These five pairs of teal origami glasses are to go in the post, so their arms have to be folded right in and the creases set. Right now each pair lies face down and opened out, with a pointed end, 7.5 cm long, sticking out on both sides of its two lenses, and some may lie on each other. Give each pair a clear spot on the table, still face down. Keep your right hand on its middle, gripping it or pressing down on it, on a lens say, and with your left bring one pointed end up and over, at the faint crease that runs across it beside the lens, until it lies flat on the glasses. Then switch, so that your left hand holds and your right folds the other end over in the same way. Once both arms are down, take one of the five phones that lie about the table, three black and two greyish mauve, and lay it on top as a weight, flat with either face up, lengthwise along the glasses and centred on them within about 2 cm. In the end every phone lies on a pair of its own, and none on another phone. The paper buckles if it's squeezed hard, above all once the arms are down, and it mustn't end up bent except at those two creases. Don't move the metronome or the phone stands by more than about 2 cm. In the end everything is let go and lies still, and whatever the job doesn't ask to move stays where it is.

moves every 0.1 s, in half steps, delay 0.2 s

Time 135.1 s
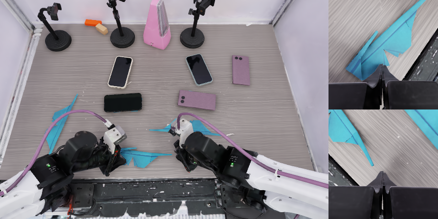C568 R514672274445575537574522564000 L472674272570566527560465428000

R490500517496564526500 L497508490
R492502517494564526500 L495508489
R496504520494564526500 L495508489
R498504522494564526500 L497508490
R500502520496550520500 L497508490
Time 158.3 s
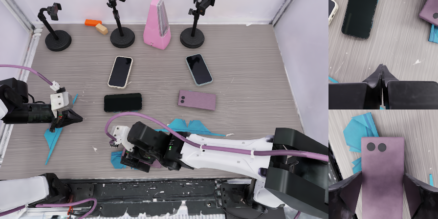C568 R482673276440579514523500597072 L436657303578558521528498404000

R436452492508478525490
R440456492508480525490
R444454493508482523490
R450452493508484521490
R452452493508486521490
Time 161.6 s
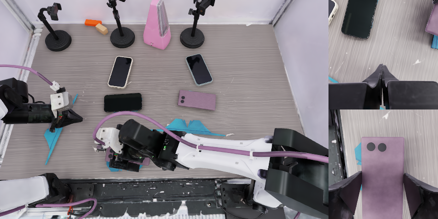C568 R470664275428569509509496600072 L436657303578558521528498404000

R487528467495480491490
R485524464495480491490
R487522469495482491490
R491520473495486493490
R496522478495488491490
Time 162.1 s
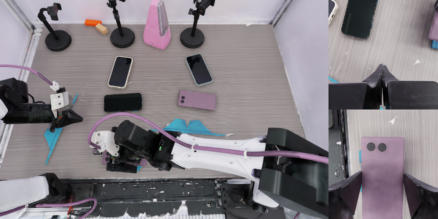C568 R468665273428569504502496600072 L436657303578558521528498404000

R500524480493490491490
R500524480493492491490
R500524480493492493490
R500522482495494493490
R501514486496494496490
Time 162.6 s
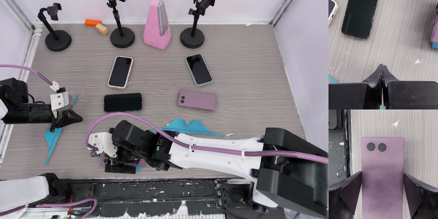C568 R467666272429570502500497600072 L436657303578558521528498404000

R501504492
hold
R498496502
R498498504
hold
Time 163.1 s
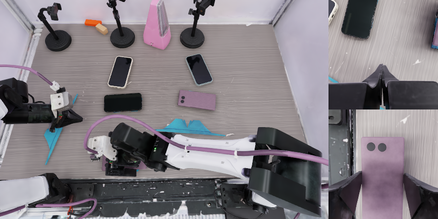C568 R467668270430572498497499600072 L436657303578558521528498404000

hold
R498512502500502498490
R498526502500500496490
R496536502
R496540502500502496490
R494530501
R492520503504502500490
R492510503504502502515
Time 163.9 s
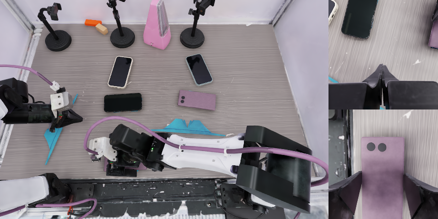C568 R468673270433575497496501600072 L436657303578558521528498404000

R494508503504502500515
R495506506504502500513
R502510504
R504488504504502502500 L530500499502508498514
R504464502505504507500 L560498498503514494510
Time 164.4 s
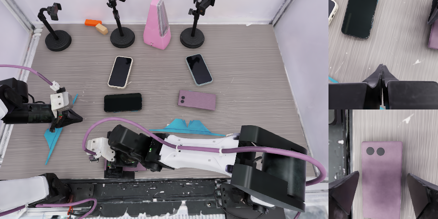C568 R465673270431572498496499600085 L436657303578558521528498404000

R504460502505504509500 L564498498503516494509
R521446512505504513482 L574496503505514492506
R540442520502506516482 L577494509505508492507
R556448525500508516487 L588492508505508490505
R579470532499506514476 L591488513505506490506
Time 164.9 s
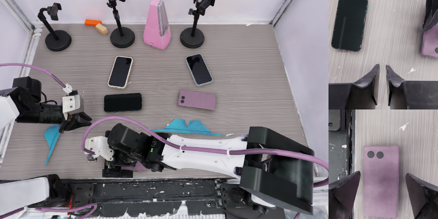C568 R464665270427568499496497600069 L447658301580558513518497402017

R591488539497506512476 L589488519505504490506
R601500540497504512483 L589490519505502490505
R576506523497502508500 L564492520505500492500
R572504521499500510482 L562490522507498493509
R572504521499498510482 L566490524507498495509
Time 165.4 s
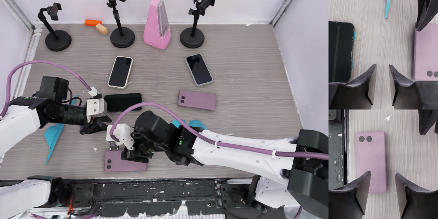C568 R479660279421561503502497600045 L464658298583555505509495401023

R592510527497498510488 L583494518506502497507
R576510523497500506500 L565494518508502497500
R575508519497498508484 L562498524506498499500
R575510513497496508484 L566504526506498499500
R593516517495496508488 L582508522504502498500
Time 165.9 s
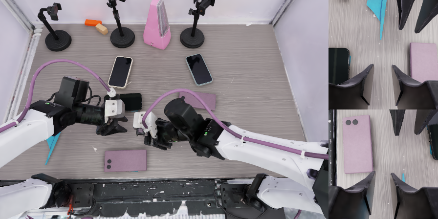C568 R490658286417555506504496600023 L476656298585552502505496400032

R577516511495498506500 L566502522506500499500
R576516505495496506488 L567500531509498495500
R580522500493494505488 L573496537513500493500
R596526505491494505495 L591500533513504493500
R580526500490496503500 L577494535513502493500
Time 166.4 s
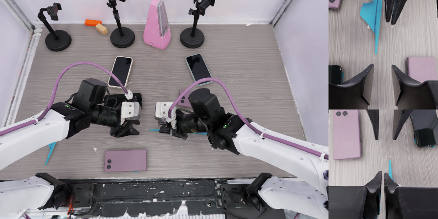C568 R502657293413549507505495600000 L487660296585553496501492400032

R575528491487492505500 L572496541517502490500
R576534485487492507500 L570504545517504488500
R589538490485494509500 L577520539515508487500
R574538483484496504500 L565512536515506489500
R563548474481492508500 L549502537517502488500
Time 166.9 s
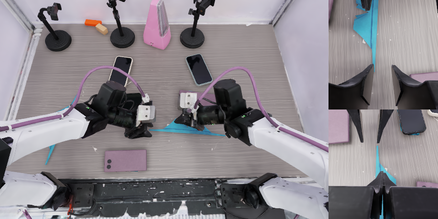C568 R517656302411544512509492599000 L498667295584553490494490401032

R553550469481490510500 L537490538519500488500
R553552475483492512500 L533494537517500488500
R550544479483496512500 L527502531513500491500
R537532473485494513500 L524504526511500491500
R523522470487494511500 L524498524511500491500
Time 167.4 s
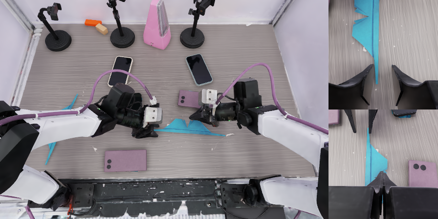C568 R528662306409540511510494599000 L501670296585551490493493401032

R513520471487494511500 L522492522511500491500
R505520472487496509500 L520492520511500493500
R505524472485496509500 L518492518509500495500
R506524476487498509500 L517492516509500495500
R508524477487500509500 L517492516509500495500
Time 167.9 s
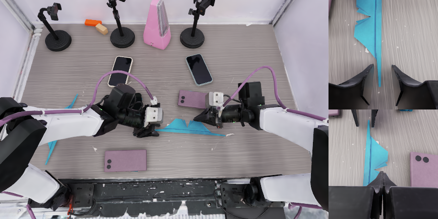C568 R530666305408538509508495600000 L502671297586550491493494400032

R506524478489500509500 L517492516509500495500
R504520476489500509500 L513492513506500497500
R505518472487500507500 L509492513
R505514468485500507500 L507492511
R505512466485500507500 L503496508
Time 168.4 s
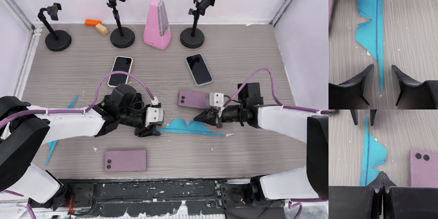C568 R531668307407536509507494600000 L503671298587549491492497400032

R503514464483500506500
R503514464483500506500
R503514466484500504500
R502510474488500503500
R502506484492500501500
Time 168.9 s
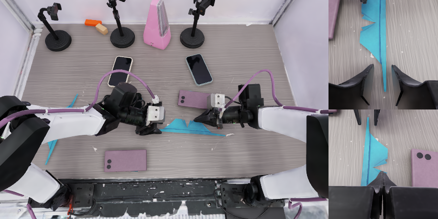C568 R531669305406534508508496600000 L504670299587548492492498400032

R501502490494500499500
R501502494
R500502496
hold
hold
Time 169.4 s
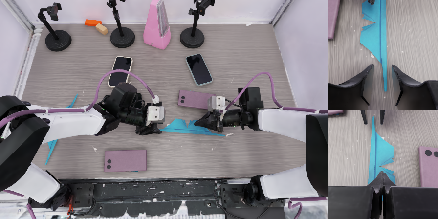C568 R531670302406534507508501600000 L504670300587548492492498400032

hold
R500506504 L500506498
R497512506 L502512498502502502500
R497520508500500500500 L504518498
R495524510 L504520498
R497522512500500500500 L506516499504504500500
R497516508500500500500 L506512501506502501500
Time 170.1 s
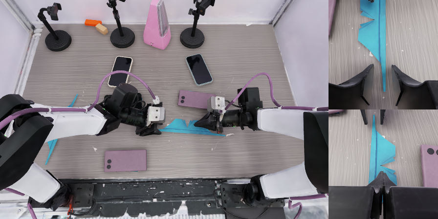C568 R531672302406534506508503600000 L504673299586550491492496400032

R497514506498500500500 L504510498504502500500
R497512506 L504506500
R498512504498500500500 L502506500
R499510506 L500506498
R501510506 L500506498
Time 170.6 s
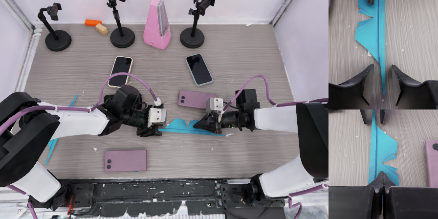C568 R531674302406533505507505600000 L504674299586551491492496400032

R501510506 L500506498
R501510506 L500506496
R501510506 L498506496
R503510506 L498506496
R503510506 L496506496
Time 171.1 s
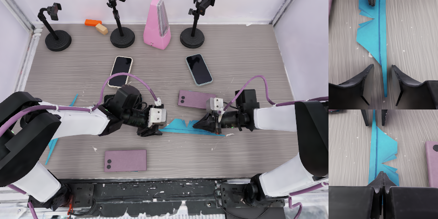C568 R531674302405532505507505600000 L505674299586550492492498400032

R503510506499502494500 L496506496
R503510506499502494500 L496504496
R503510506499504494500 L496504496
R505510507499504494500 L496504496
R505510507501502494500 L496504496
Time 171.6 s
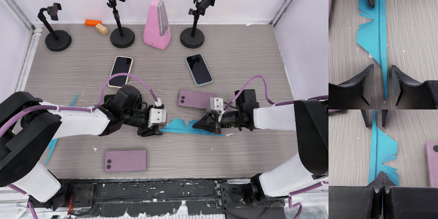C568 R531674302405531504507506600000 L505674299586550492491498400032

R506510505501502494500 L496504496
R504508504503502494500 L496504496
R504508504501502494500 L496504496
R504508504503502494500 L496504496
R504508504503502494500 L496504496
R504508504503502494500 L496504496
R504508504503502494500 L496504496
R504508504503502494500 L496504496
R504508504503502494500 L496504496
R504508502503500494500 L496504496
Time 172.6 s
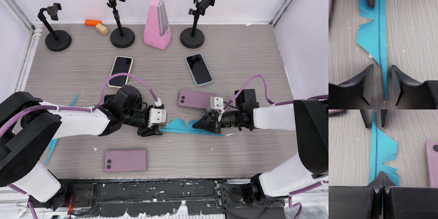C568 R530674302405531505507507599000 L505674299586550492491498400032

R504506502 L496504496
R504506502 L496506496498500502474
R504506502 L494508495498500504474
R504506502 L494508495496500504482
R504506500 L496508496
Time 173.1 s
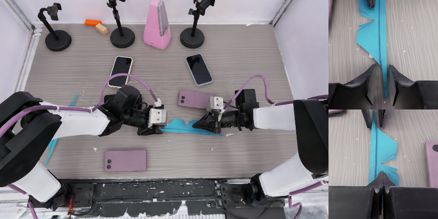C568 R530674302405531505507507599000 L505674299586550492491499400008

R504508500 L500484504503498514500
R504508502 L505464513509496527500
R504506502 L505460513510496541500
R504506500 L505456513512496545500
R504506500 L503470508509496549500
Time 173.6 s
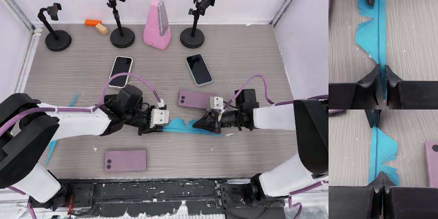C568 R530674302405531505507507599000 L505674299580560493492500400008

R504508500 L503482506507496551500
R504506500 L503480506507496551500
R504506500 L505482507507496551500
R504506500 L508482505507496549500
R504506500 L510480501508498545500
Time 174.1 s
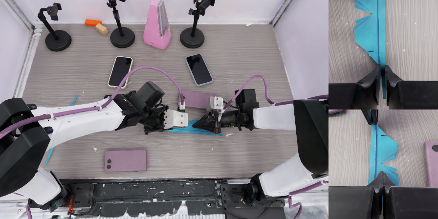C568 R530674302405531505507507600000 L506673299556583497493502400008

R504506500 L508480503505498529500
R504506500 L506480503503496514500
R504506500 L506480505500496502529
R504506500 L507480507500498500529
R504506500 L511478507500498498523
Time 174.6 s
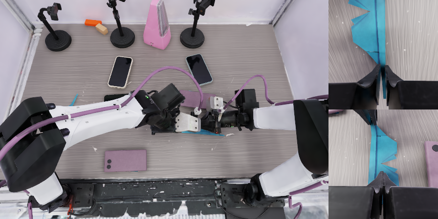C568 R530674302405531505507507600000 L507673298538592500491504400013

R504506500 L525476516505498490500
R504506500 L500474518502484482500
R504506500 L466480515498472476500
R504506500 L459484510496472476500
R504506500 L447478513497468474500
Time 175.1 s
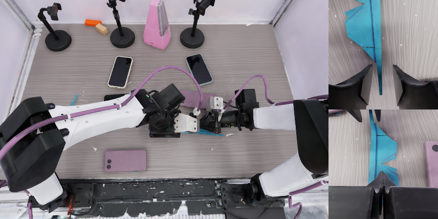C568 R530674302405531505507507600000 L504673297536593499495501400036

R504506500 L464472519499470470500
R504506500 L465478513499472470500
R504508500 L477482510498480476500
R504506500 L487482511497474474500
R504506500 L493484509497468470500
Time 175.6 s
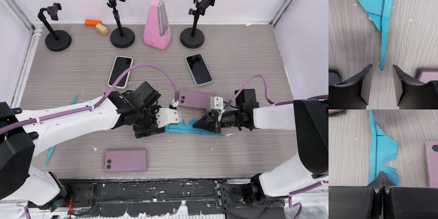C568 R530674302405531505507507600000 L491673298542591504515497401036

R504506500 L493486505497472474500
R504506500 L501482514497466472500
R504506500 L514476523497464468500
R504506500 L516482520495456465482
R504506500 L513482515495452465482
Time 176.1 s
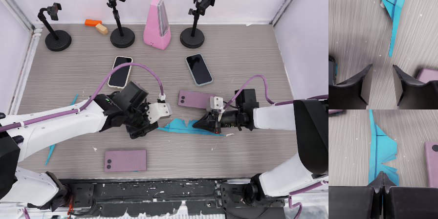C568 R530674302405531505507507600000 L488673300549587510533492406036

R504508500 L517480512495450463469
R504506500 L519478516497450464481
R504506500 L518478520497446464490
R504506500 L518478524497446466500
R504506500 L518480526499444466500
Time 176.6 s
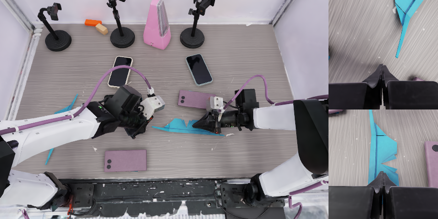C568 R530674302405531505507507600000 L488674299555581518556480420000

R504506500 L518478526499444466500
R504506500 L518478526501442466500
R504506500 L518476526501442466500
R504506500 L522476524503444466500
R504506500 L522476522503444466500
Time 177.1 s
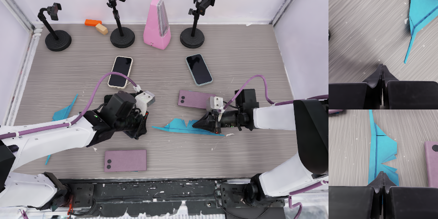C568 R530674302405531505507507600000 L488675300556576532576468444000

R504506500 L518474522505458472500
R504506500 L514470523508472479500
R504506500 L510470523510484483500
R504506500 L508472519511492487500
R504506500 L507474515511494489500
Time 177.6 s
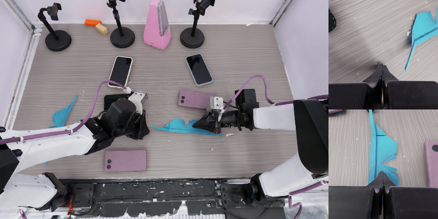C568 R530674302405531505507507600000 L490676301555573542583459462000

R504506500 L505476515511496489500
R504506500 L505478513511498491500
R504506500 L505486509509498495500
R504506500 L501494506
R504506500
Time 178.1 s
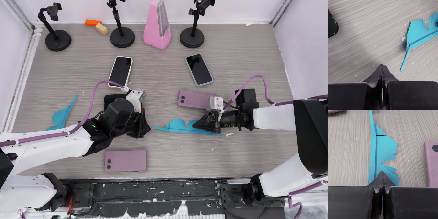C568 R530674302405531505507507600000 L491672302557568546582457462000

R504506500 L498504498
R504506500 L498504498
R504506500 L500504498
R504506500 L500502498
R504506500
R504506500 L514502497
R504506500 L530504499
R504506500 L539490496
R504506500 L542474500498498502500
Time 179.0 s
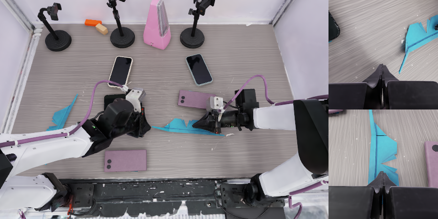C568 R530674302405531505507507600000 L492672302557567547582457462000

R504506500 L553470509
R504506500 L559476510
R504506500 L562490506496496502500
R504506500 L560504504493496505500
R504506500 L560510504496496504500
